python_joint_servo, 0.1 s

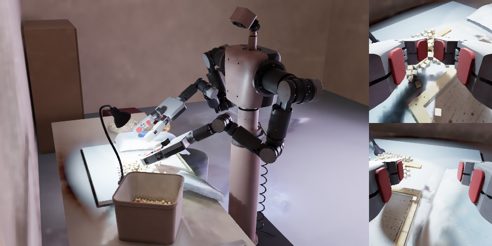R joints -108 109 -160 124 -61 -80 -154, 515 -160 102, 83 20 -53, 21 -98 -3, 106. L joints -92 -100 138 -109 11 61 -4, 556 45 58, 64 -55 -53, -67 -74 -4, 14. Camera 945 1681 851, -32 -88 -34, -94 34 0
right.servo_j([-1.881, 1.904, -2.799, 2.169, -1.061, -1.398, -2.685])
right.gripper.move(0.106)
left.servo_j([-1.605, -1.754, 2.417, -1.909, 0.190, 1.059, -0.075])
left.gripper.move(0.014)

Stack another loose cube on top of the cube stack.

left.servo_j([-1.484, -1.818, 2.519, -1.931, 0.337, 1.069, -0.091])
left.gripper.move(0.013)
